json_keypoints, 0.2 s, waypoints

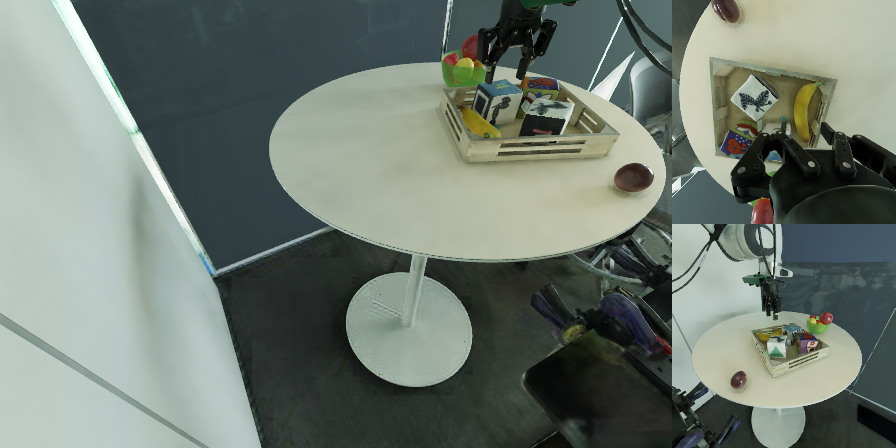R 625 -42 145, -1 -2 -100, 32 95 -2, 64. Camera 138 565 427, 67 -26 -70, -43 -90 -7
{"arm": {"points": [626.8, -40.4, 265.4, 611.7, -82.4, 146.2, 638.8, -2.4, 144.6]}}

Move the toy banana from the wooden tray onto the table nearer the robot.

{"arm": {"points": [637.1, -47.6, 258.5, 622.3, -87.3, 138.6, 651.3, -8.2, 138.4]}}
